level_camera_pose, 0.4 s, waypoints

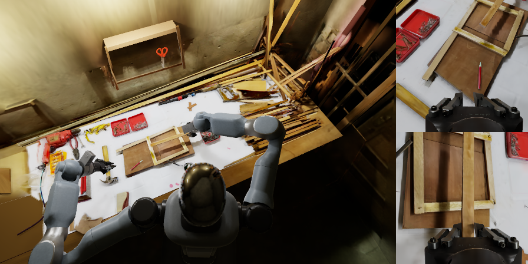R -73 1243 665, -32 91 27, -36 -38 85, 23. L -474 1192 434, 31 87 39, 78 1 -63, 21. Camera 1345, 0 88 48, 100 0 0
R482811416468591527464462585023 L381798359531587539578501437021

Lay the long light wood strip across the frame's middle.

R457814409466591524459463583000 L381798359531586539578500437022
